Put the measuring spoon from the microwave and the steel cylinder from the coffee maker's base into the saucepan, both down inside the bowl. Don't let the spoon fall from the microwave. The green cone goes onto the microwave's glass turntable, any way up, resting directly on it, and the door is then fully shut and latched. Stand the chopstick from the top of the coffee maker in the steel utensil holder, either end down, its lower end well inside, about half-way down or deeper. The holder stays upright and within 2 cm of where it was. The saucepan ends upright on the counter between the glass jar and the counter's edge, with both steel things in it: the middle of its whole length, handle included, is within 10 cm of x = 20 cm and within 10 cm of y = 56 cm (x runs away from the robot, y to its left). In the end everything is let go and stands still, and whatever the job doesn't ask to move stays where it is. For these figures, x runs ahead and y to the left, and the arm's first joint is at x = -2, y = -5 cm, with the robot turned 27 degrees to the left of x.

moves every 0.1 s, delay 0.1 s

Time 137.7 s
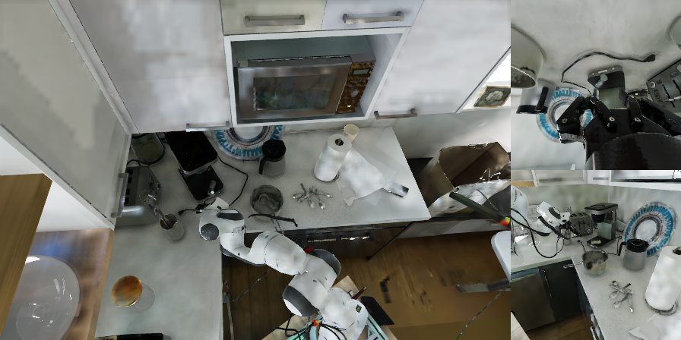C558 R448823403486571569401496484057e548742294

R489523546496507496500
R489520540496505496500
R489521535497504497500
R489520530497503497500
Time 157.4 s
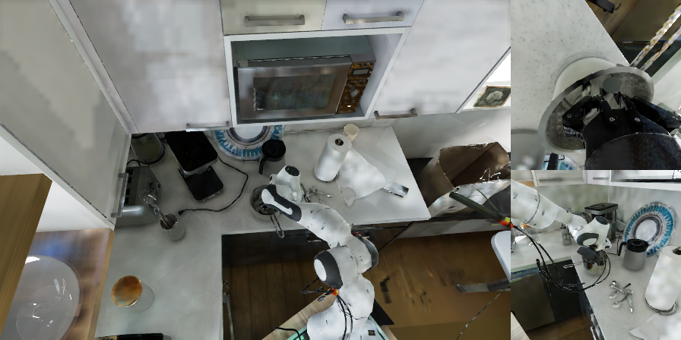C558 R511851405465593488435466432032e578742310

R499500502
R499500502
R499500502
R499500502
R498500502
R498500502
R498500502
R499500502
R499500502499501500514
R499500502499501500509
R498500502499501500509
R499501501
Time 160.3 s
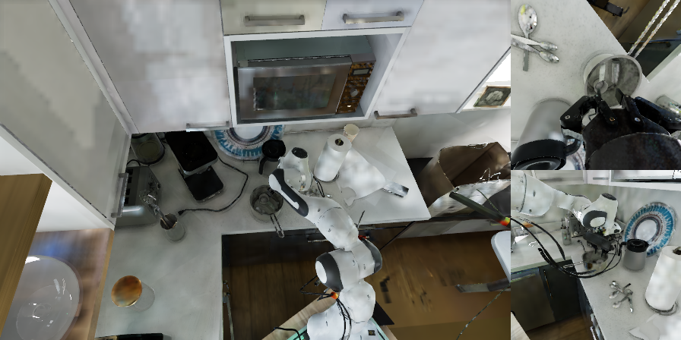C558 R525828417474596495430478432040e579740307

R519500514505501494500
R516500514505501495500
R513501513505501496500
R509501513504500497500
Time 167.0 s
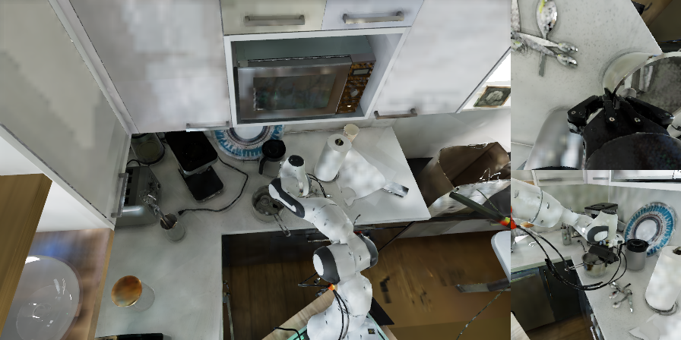C558 R532846425484599504427490432009e578744313

hold
hold
hold
hold
R499484500
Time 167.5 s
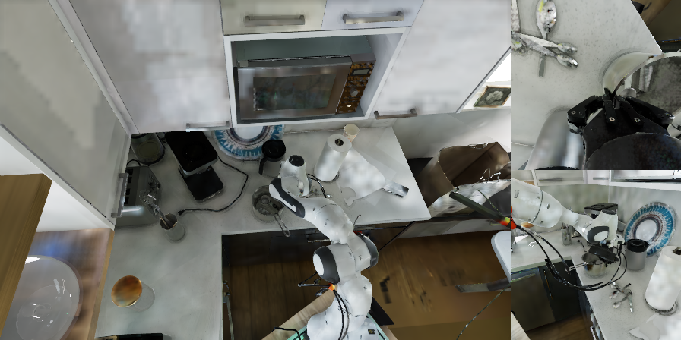C558 R532846425483599503427490433009e578744313

R499467500
R489455491
R478443482500498500490
R467447471
R460456464499497499490
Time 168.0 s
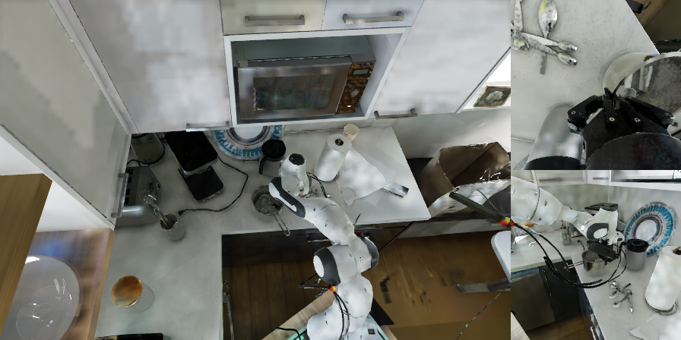C558 R530841424482598504428490432009e578743311

R458469459499498499490
R469479465
R472484464499500499490
R472484465500500499490
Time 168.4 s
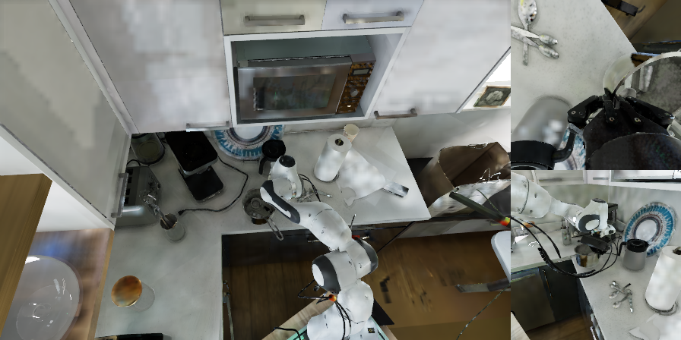C558 R517835414482598502431489428009e575739306

R468483464501500499490
R473481471
R470481469502500499490
R469480468
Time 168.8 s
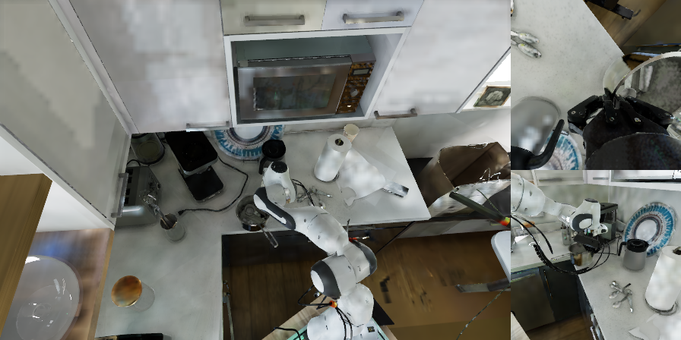C558 R510836407483598501433489427009e574738303

R466481466502500500490
R472481472
R471481471
R470482470502501500490
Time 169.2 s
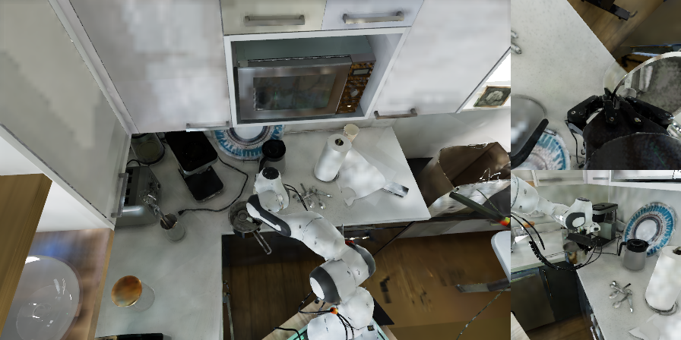C558 R500835397483598500435488425009e571736299

R466482467502500500490
R472482472
R470482471
R469481471503500500490
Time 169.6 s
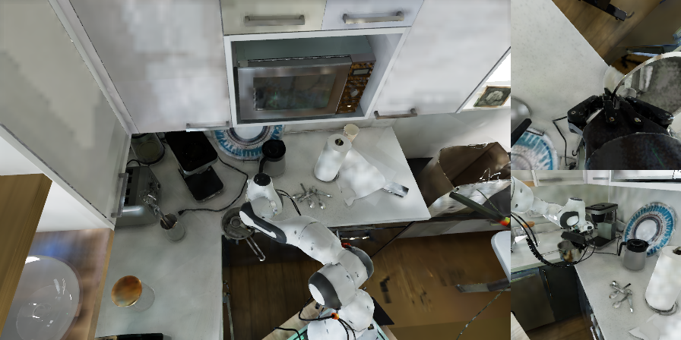C558 R493835390483598499436488424009e570735296

R466481468
R472482473
R471482472502501499490
R470482472502500499490
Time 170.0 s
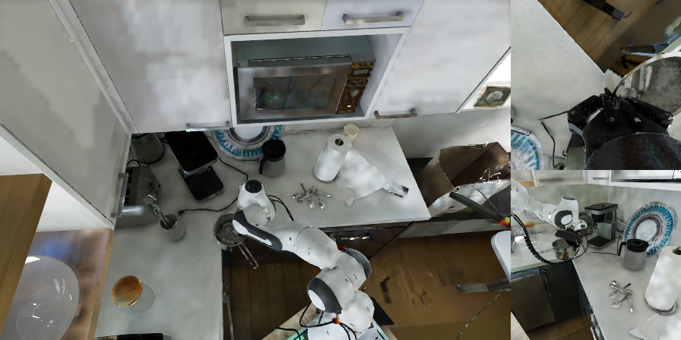C558 R483835381482598499438488423009e568734294

R467482470
R473482475503500499490
R472483474503500499490
R471483474504500499490
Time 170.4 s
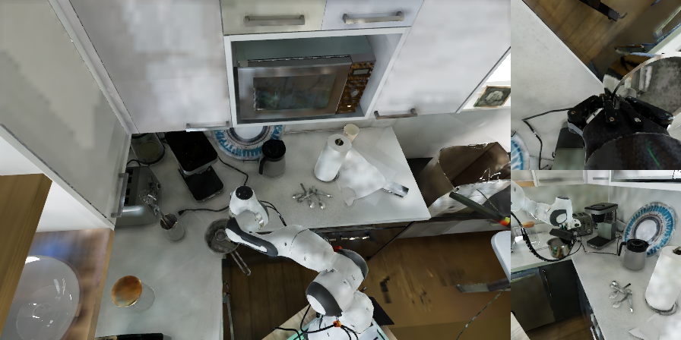C558 R475835373482598497439487422009e566734292

R468483472504500499490
R474483478504500499490
R472484477504500499490
R470484477504500499490
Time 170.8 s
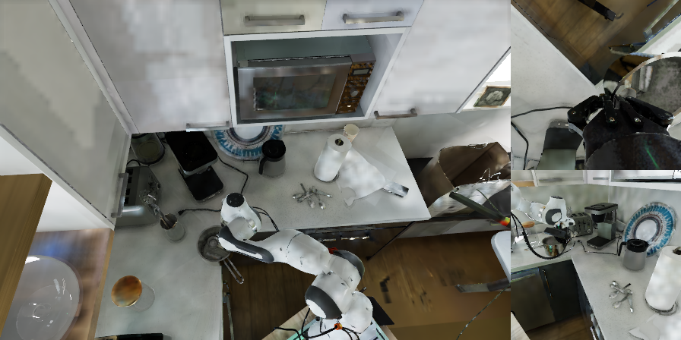C558 R466835365482598496441486420009e564734291

R466485475505499499490
R471485480504500499490
R468486479504500499490
R465487479504500499490
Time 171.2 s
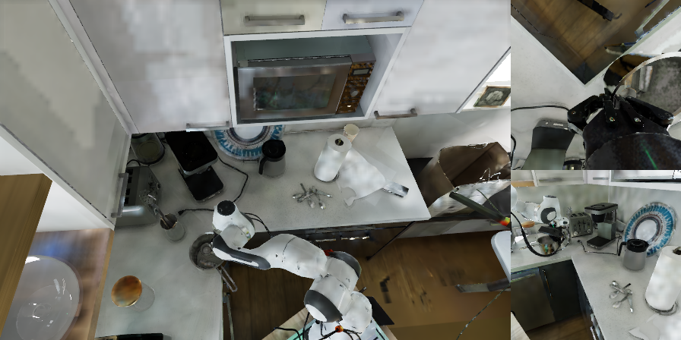C558 R458834355483598497443488419009e562734289

R460487477503499500490
R464486483
R461485482
R460485483503500501490
